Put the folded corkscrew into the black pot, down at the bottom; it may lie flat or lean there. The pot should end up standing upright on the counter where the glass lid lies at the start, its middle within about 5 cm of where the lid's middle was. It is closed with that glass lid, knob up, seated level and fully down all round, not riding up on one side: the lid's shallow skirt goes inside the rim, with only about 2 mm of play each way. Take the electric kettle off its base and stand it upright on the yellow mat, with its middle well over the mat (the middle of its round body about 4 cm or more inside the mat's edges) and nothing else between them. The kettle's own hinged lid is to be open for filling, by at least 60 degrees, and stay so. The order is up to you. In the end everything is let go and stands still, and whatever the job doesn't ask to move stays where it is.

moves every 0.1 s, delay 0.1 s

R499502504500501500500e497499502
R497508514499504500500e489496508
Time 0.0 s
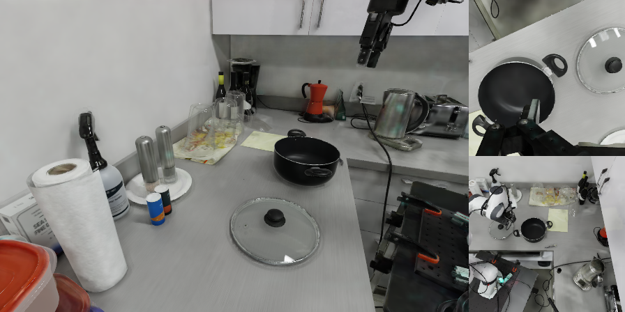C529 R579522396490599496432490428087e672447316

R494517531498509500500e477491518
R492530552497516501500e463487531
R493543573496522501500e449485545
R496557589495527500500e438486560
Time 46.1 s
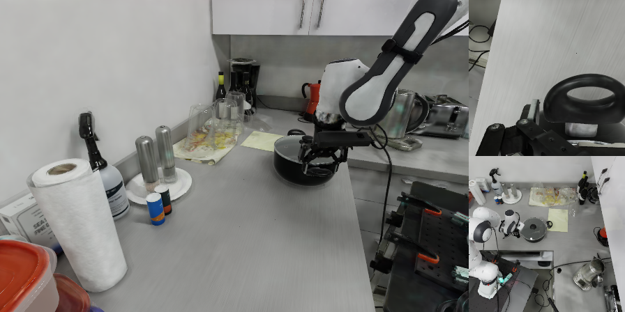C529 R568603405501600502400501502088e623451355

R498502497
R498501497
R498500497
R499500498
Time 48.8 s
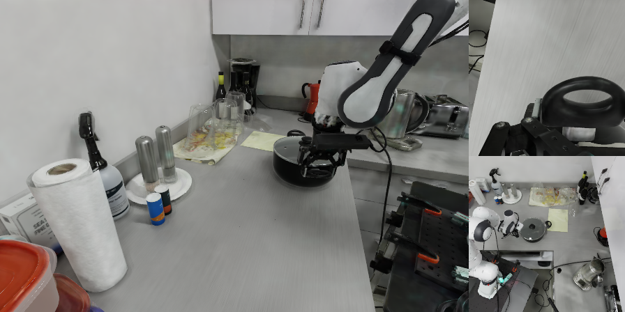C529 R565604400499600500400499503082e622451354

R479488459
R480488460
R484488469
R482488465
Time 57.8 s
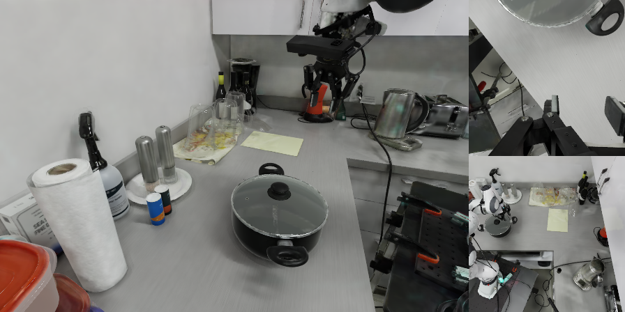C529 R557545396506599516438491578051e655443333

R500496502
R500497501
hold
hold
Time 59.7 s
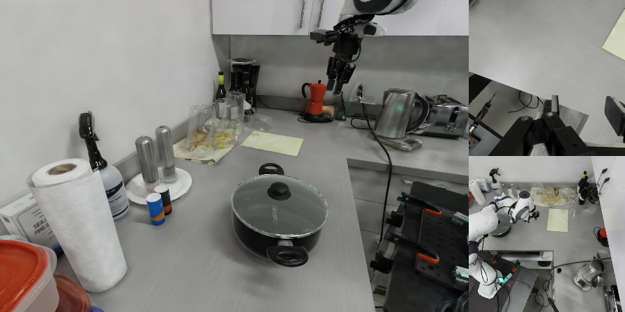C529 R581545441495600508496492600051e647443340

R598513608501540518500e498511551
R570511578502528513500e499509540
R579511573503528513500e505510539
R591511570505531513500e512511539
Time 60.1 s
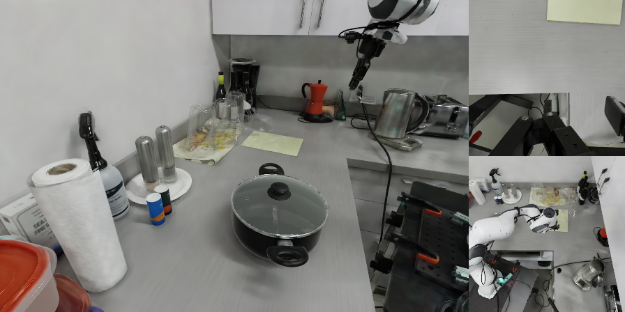C529 R613547471482598512539496592051e647445352

R615511572507536514500e521513541
R593511556506527511500e519511533
R603512550506528511500e525513533
R604511543507529511500e528514530
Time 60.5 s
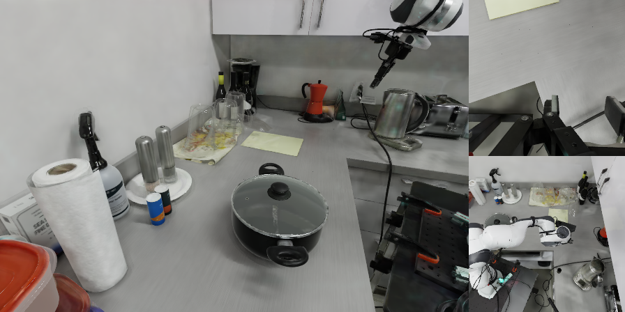C529 R644548487478595523566497575051e651447360

R614510539508531511500e532514528
R621511531508531511500e535515525
R614511523508528509500e534515522
R597511517508524508500e531514518
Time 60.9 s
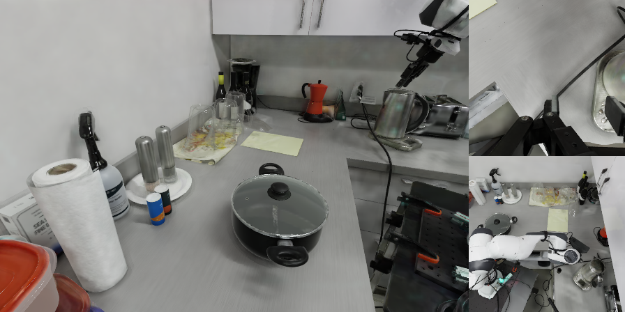C529 R679549494478591534586501552051e659450365

R574510514507519506500e525512515
R547508513506513504500e518510512
R524507513505507502500e511507510
R510506513504504501500
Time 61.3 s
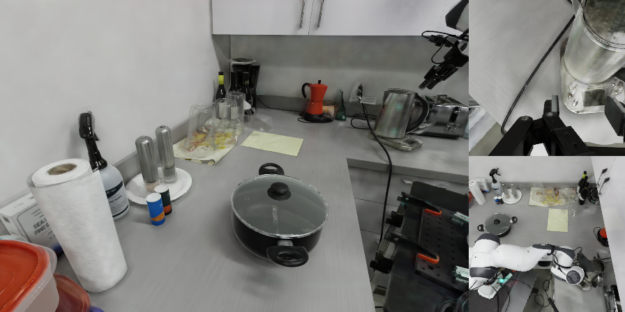C529 R701551494481589541593504535051e666452367

R504505512504503501500
R504505511504503501500
R506506509503503501500
R507506508503503501500
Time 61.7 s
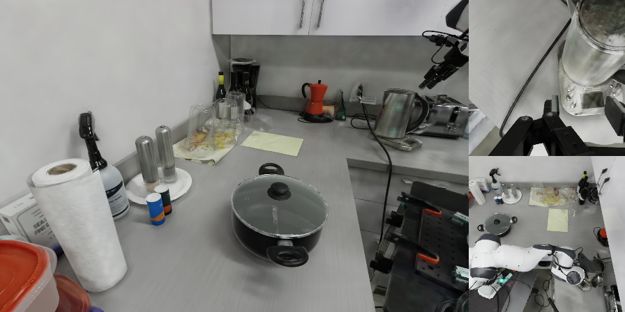C529 R702551495481588542594504535051e666453368

R506507507502502501500
R505505505
R503502503
R501500502
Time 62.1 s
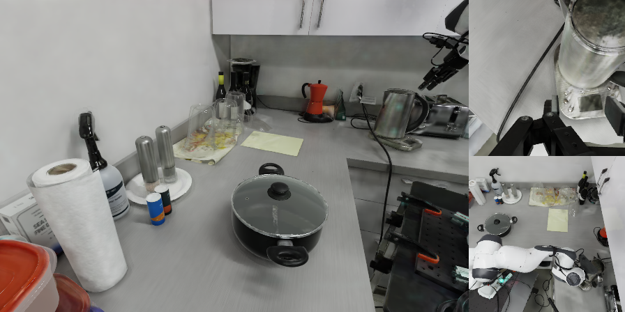C529 R703552497481588544595504532051e667454369

R499498501
R498498500
R499499499
R499499498
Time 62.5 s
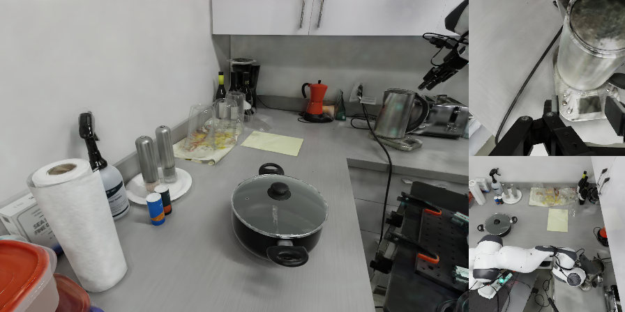C529 R703552498481587545594504533051e668454370

R500500498
R500500498
R500500498
R500500498
R500500498
R500500498
R500500498
R500500498
R499500498
R499500498
R499500498
R499500498
R503506501500501501500e503502502
R513523508501506503500e515510511
R528546517503513508500e533524522
R544569526505521513500e555540531
R559583531508529518500e574556532
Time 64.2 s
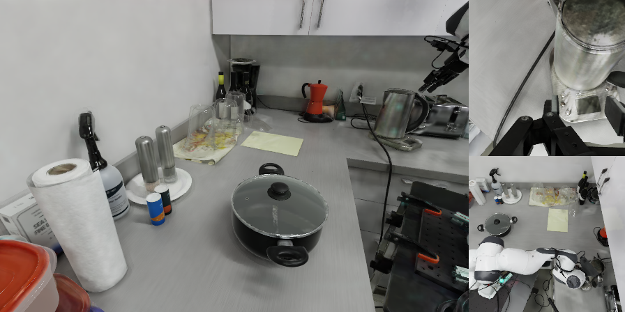C529 R707557499481586547596507527051e672457371

R571581533511535523500e587568525
R576567532514537525500e589572513
R573547528514536524500e579567502
R558526525512528519500e559554497
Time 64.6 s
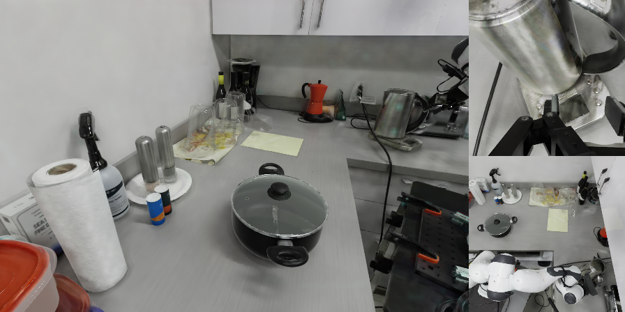C529 R725581502482578560597524498051e692470376

R535509522509519513500e535536498
R516499521506511508500
R504495519504507504500
R500494516502505502500
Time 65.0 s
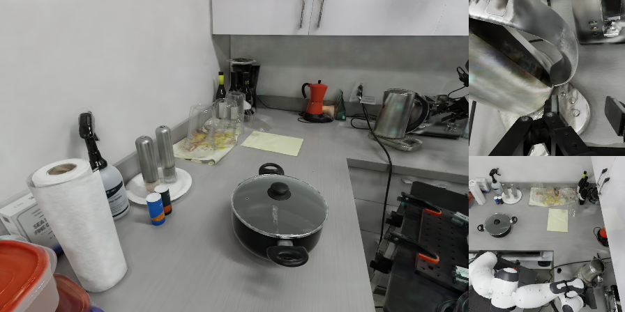C529 R737586504484571568592536485051e704480375

R500497512501504502500
R502499509501504502500
R503501507501503501500
R503502505
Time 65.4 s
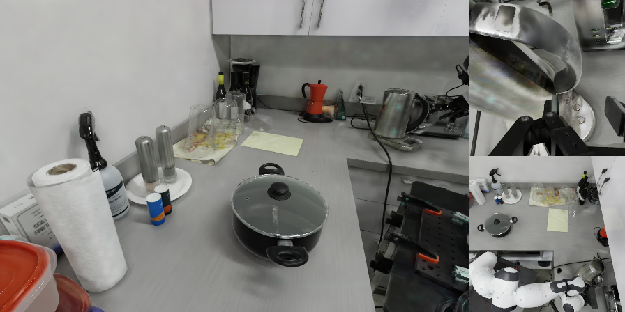C529 R737584507485570570591537483051e704481375

R502502503
R501501502
hold
hold
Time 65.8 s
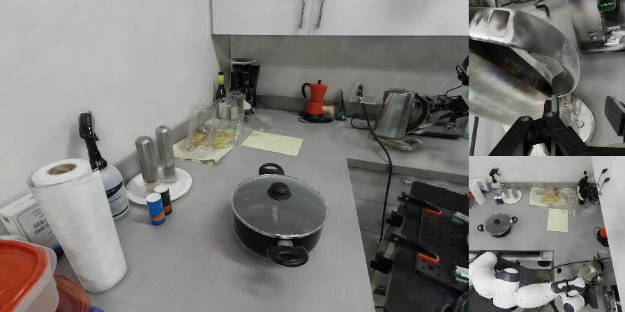C529 R737585508485570570591538481051e705482376

hold
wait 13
R497508511
R495515523
R495515524
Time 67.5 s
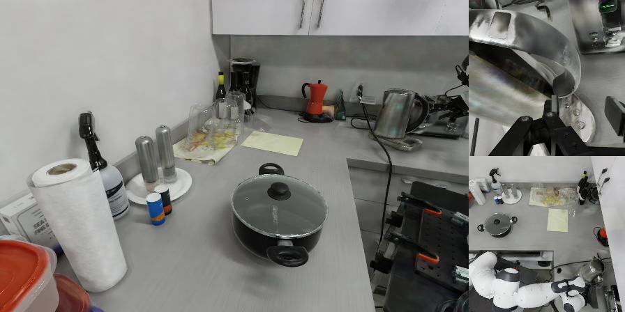C529 R737585509485570570591538482051e705483377

R497521528
R500524527
R503525525
R505524523
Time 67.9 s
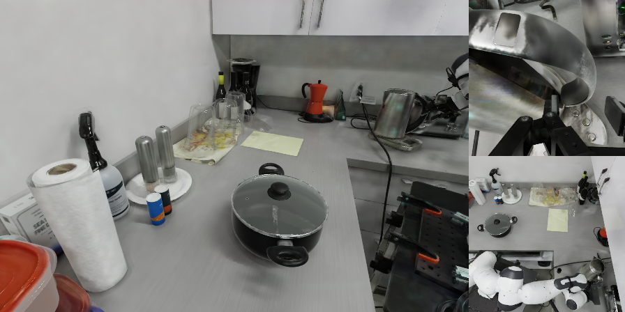C529 R733589515485570570591538482051e703487381

R506522521
R507517517
R507515514
R506513512
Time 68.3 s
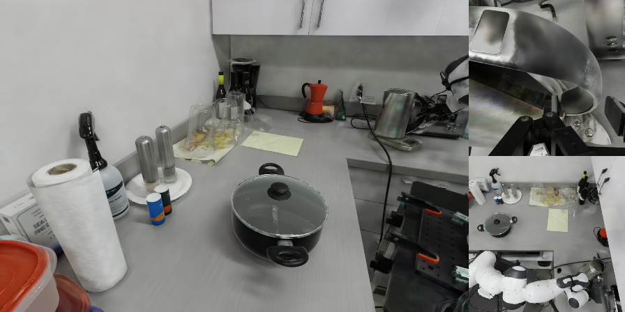C529 R733593519485570570591538482051e703492385

R505513512
R505514512
R504515512
R504514510
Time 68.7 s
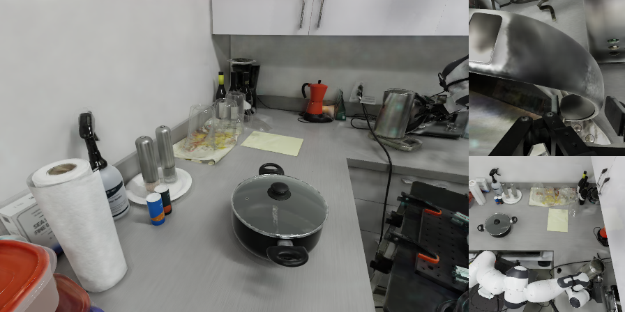C529 R733595521485569570591538482051e703494387

R505512508
R506510506
R506508504
R506507504
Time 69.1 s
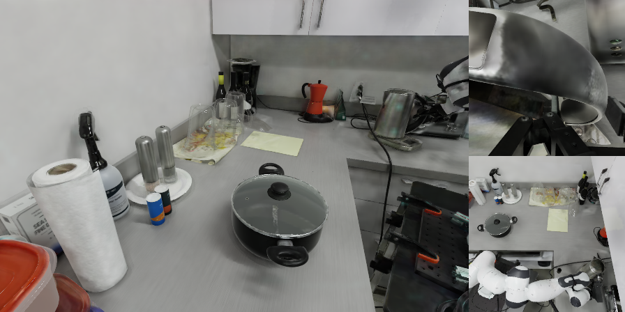C529 R733596523485569571591538482051e702496388

R505507503
R504507503
R502506502
R500503502
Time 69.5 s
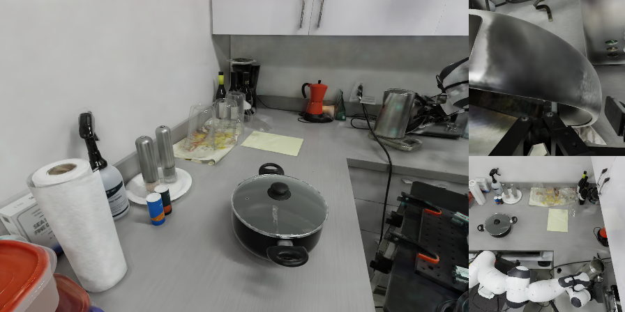C529 R734597523486570570591537482051e702497389

hold
hold
R499498499
R499499499
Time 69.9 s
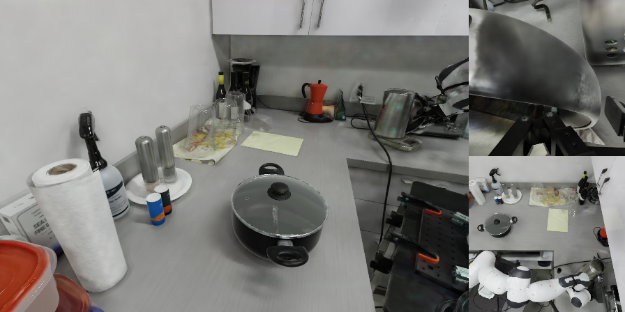C529 R734598524486570570591537481051e702498389

R499499498
R499499498
R499499498
R499499498
R499499498
R499499498
R499499498
R499499498
R500499498
R500499498
R500499498
R500499498
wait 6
R499500499499499500460
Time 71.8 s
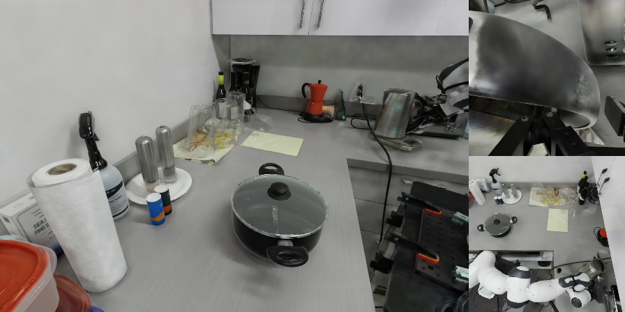C529 R734598524485570570591538482051e702498389

R499500499499499500460
R500500499499500500460
R500500500500500500461
R499500500500500500471
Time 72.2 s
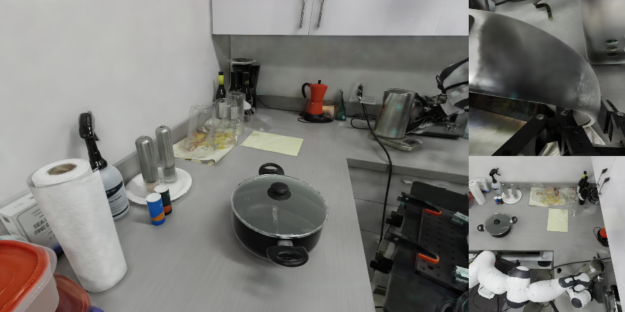C529 R734598524485570570591538482027e702498389

R499500501500500500475
R499500501500500500475
R499500501500500500475
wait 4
R499494501
R499488501
R499476501
R499465501
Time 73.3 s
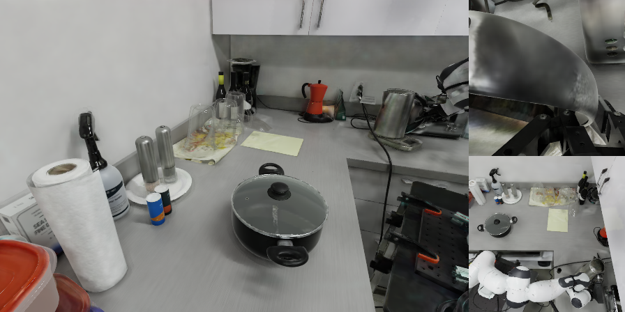C529 R734598523485570570591538482025e702497389

R500450502
R501435503
R501426503
R501421504502502503490
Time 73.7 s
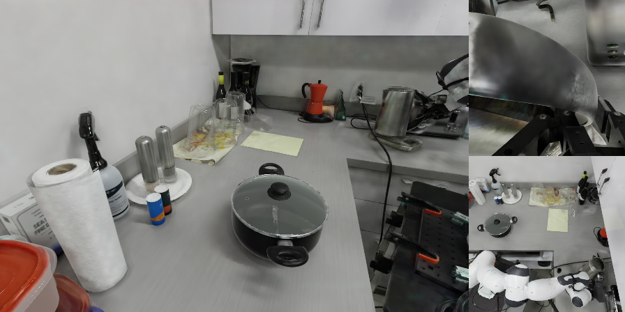C529 R734592523485572568592535483025e700493388

R500436505502502503490
R499452504502502503490
R499468505502502503490
R500477505502502503490
